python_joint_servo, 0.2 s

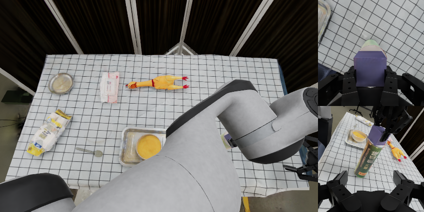R joints -19 15 -44 -130 45 79 130, 301 -459 216, 24 88 -41, 92 -7 39, 85. L joints -52 18 -6 -104 2 122 -134, 343 -283 233, 0 0 -100, 50 -86 0, 41. Camera 214 -1 836, 36 1 -93, 5 -100 1
right.servo_j([-0.326, 0.264, -0.776, -2.263, 0.783, 1.375, 2.269])
right.gripper.move(0.085)
left.servo_j([-0.912, 0.316, -0.103, -1.813, 0.043, 2.127, -2.340])
left.gripper.move(0.041)

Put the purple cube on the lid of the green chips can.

left.servo_j([-0.905, 0.339, -0.104, -1.789, 0.036, 2.124, -2.327])
left.gripper.move(0.081)
